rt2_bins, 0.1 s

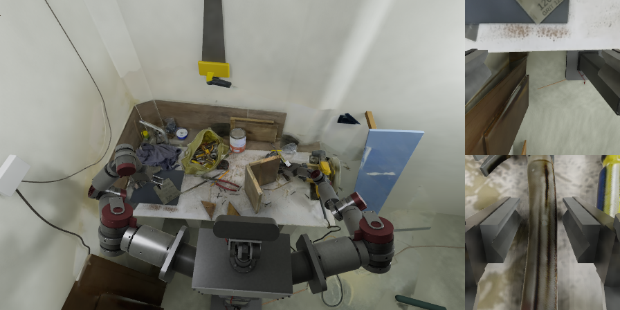R 638 -225 23, 54 45 -71, 64 -77 0, 35. L 321 461 300, 2 -1 -100, -3 -100 1, 82. Camera -183 17 1441, 53 4 -85, 6 -100 -1

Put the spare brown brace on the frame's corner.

0 128 128 128 127 128 128 145 128 128 128 128 128 128 2
